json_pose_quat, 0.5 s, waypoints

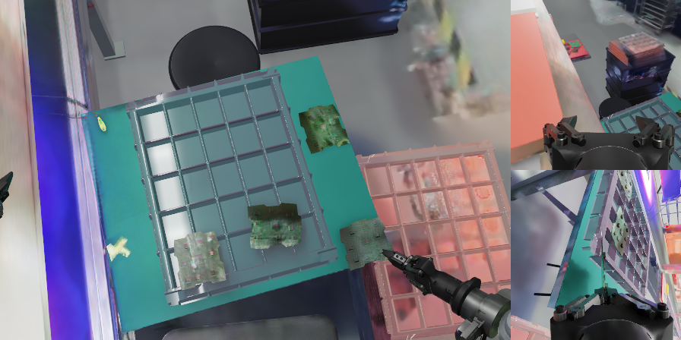R 335 -297 83, 63 60 -49, 39 30 87, 4. L 414 333 532, 78 -22 -59, -27 -96 0, 89. Camera 124 -6 1216, 35 -3 -94, -10 -100 0
{"right": {"position": [0.335, -0.297, 0.083], "rotation": [0.188, 0.360, 0.785, 0.468], "gripper": 0.004}, "left": {"position": [0.414, 0.333, 0.532], "rotation": [0.061, 0.884, -0.123, 0.447], "gripper": 0.089}}

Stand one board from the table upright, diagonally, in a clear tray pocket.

{"right": {"position": [0.379, -0.244, 0.140], "rotation": [0.142, 0.453, 0.747, 0.465], "gripper": 0.000}}
